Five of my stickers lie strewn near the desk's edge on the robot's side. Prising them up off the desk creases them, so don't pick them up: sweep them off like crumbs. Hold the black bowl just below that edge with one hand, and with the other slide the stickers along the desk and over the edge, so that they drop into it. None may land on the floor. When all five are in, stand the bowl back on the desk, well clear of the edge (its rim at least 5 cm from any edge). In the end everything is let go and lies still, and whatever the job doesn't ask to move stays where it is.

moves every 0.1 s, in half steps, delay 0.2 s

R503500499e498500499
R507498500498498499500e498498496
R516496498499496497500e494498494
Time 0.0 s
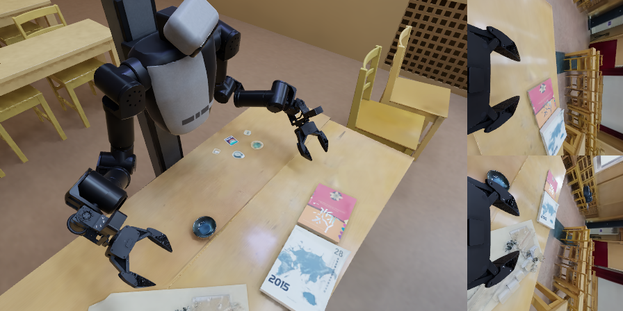C547 R456697326577560476470500405093e400688418 L597733463545560434419496441093e489690532

R523494498500494496500e490496489
R530492498499494494500e488494485
R536492500499492494500e485494486
R543492504500490493500e481492481
R547492504501490491500e481490478
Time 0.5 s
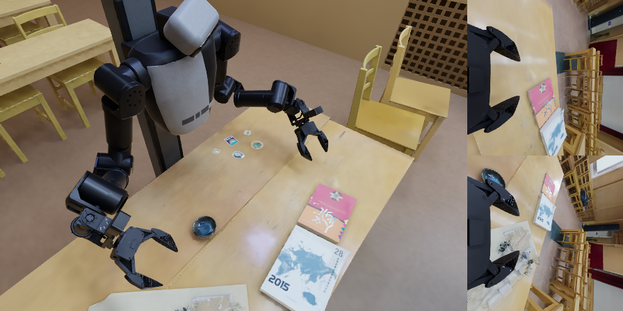C547 R462695325580556478474500403093e398687415 L597733463545560434419496441093e489690532

R551494507503488492500e479488474
R555496511504488493500e478486471
R556498517507488493500e476484470
R556502524510488492500e474482471
R555508526512488493500e475480469
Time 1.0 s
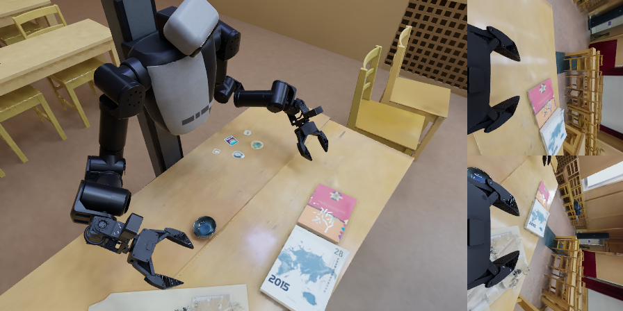C547 R476692327586549488484503401093e393685409 L597733463545560434419496441093e489690532

R553512532513488494500e473478468
R548516536517490496500e474476467
R543522540519490500500e474474467
R538528544521492501500e473472464
R532534547524494504500e472470465
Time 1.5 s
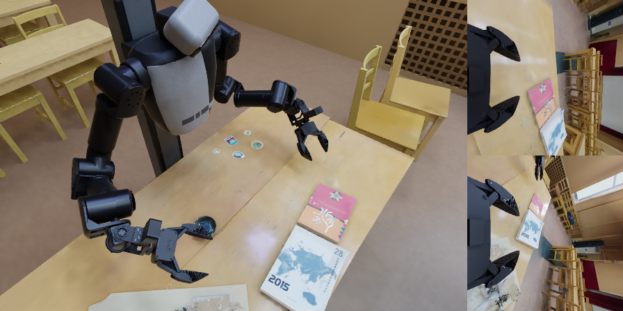C547 R490693335590544502494516401093e387679401 L597733463545560434419496441093e489690532

R525542550526494507500e475468465
R518544550527496510500e478466464
R508548550527498513500e477464466
R498554551528500516500e477462469
R489558550527502520500e479462470
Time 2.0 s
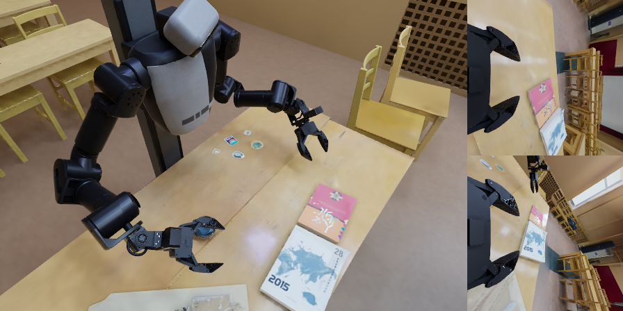C547 R498702348588545517497540408093e380670391 L597733463545560434419496441093e489690532

R479560551528502523500e482460469
R471558548528504523500e482458469
R462558544529506526500e485458471
R456558543526506529500e487460472
R451554539525506531500e490460472
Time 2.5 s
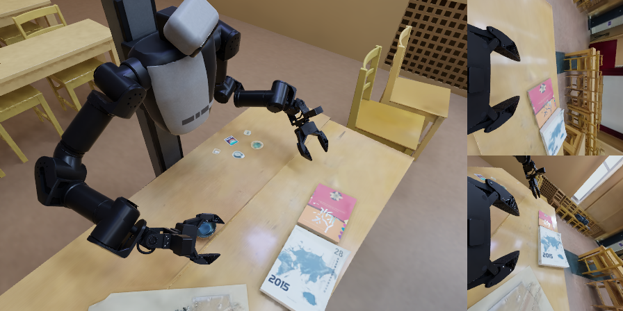C547 R494714359580554526486559420093e376661384 L597733463545560434419496441093e489690532

R446550536524506530500e490460475
R441546533522508529500e491460477
R437542531521508530500e491462480
R437538528520508532500e496464481
R438532522518508528500e498464482
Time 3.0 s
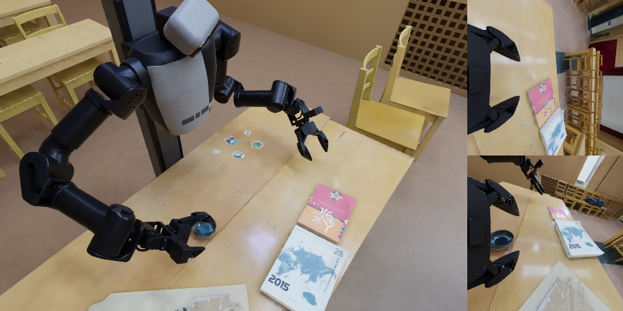C547 R482726369567566534464569437093e373651378 L597733463545560434419496441093e489690532

R442526520516508527500e496466483
R441524517514508526500e498470484
R447518516514506523500e499472487
R449516512512506522500e500474488
R457512508510506518500e499478490
